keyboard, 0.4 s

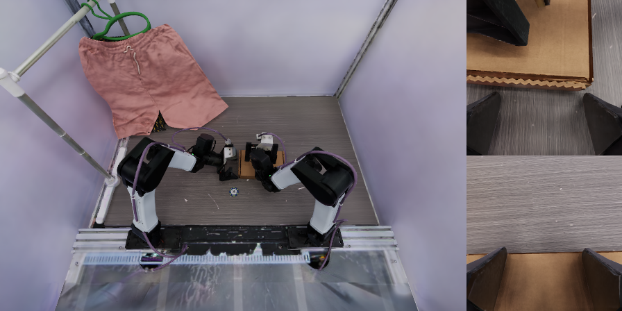R 110 806 487, 6 31 95, 100 0 -6, 78. L 1 834 413, 91 42 2, 3 -1 -100, 89. Camera 855, -1 87 49, 100 1 0

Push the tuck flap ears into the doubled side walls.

R> a1 f1 w1 l1 L> d2 r1 w2 x1
